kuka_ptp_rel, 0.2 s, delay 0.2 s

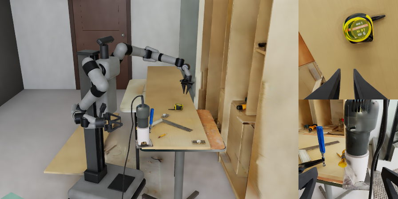R joints 46 7 72 -137 42 17 -83, 267 -373 143, 85 53 -2, 53 -85 1, 89. L joints -54 60 -45 -87 -2 11 -86, 488 313 121, -9 -18 -98, -100 2 9, 18. Camera 908 -1659 795, -32 88 -34, 94 34 0

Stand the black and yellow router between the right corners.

R: PTP_REL {A1 -0.04, A2 0.27, A3 -2.68, A4 -1.21, A5 -0.79, A6 0.13, A7 1.10}
R: GRIP(90.0)
L: GRIP(18.5)
